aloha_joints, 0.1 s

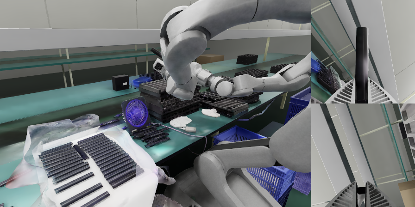R joints -60 -16 -70 -100 152 59 42, 647 20 320, 97 3 24, 21 34 -92, 15. L joints 9 55 123 -107 -146 -44 -39, 667 56 339, 79 -58 19, -44 -32 84, 19. Camera -94 782 490, 71 -60 -36, -64 -77 0
[0.160, 0.956, 2.144, -1.865, -2.554, -0.771, -0.686, 0.16, -1.044, -0.286, -1.218, -1.749, 2.645, 1.036, 0.736, 0.12]

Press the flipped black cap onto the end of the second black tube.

[0.158, 0.958, 2.148, -1.868, -2.551, -0.766, -0.686, 0.11, -1.053, -0.294, -1.216, -1.754, 2.643, 1.030, 0.741, 0.10]
